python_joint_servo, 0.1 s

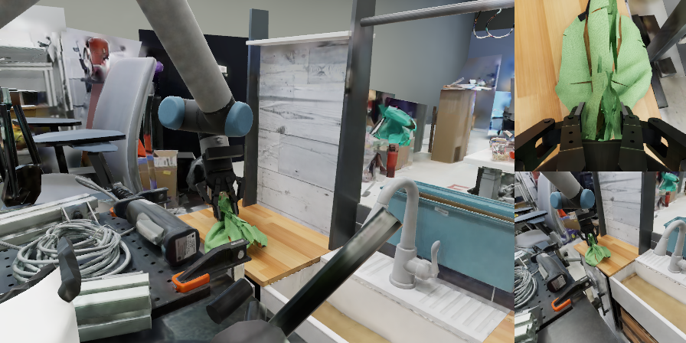R joints -158 -37 90 -129 -111 124, 557 277 152, -7 -42 -91, -99 15 0, 35. Camera 138 -472 505, 55 79 -28, 82 -57 0
arm.servo_j([-2.751, -0.643, 1.563, -2.253, -1.942, 2.160])
arm.gripper.move(0.035)

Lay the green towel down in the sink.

arm.servo_j([-2.751, -0.650, 1.563, -2.247, -1.942, 2.160])
arm.gripper.move(0.000)
